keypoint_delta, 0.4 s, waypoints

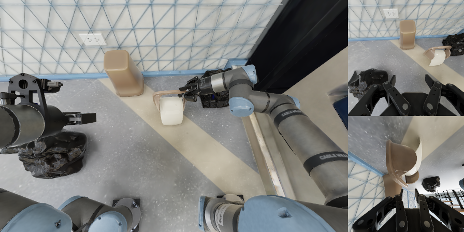R 47 570 379, -80 58 12, -19 -6 -98, 38. L -297 412 176, 0 88 47, 100 -1 2, 88. Camera 823, 2 92 40, 100 -2 0

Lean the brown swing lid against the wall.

R434510402571503582508493606 L500500500500500500500500500
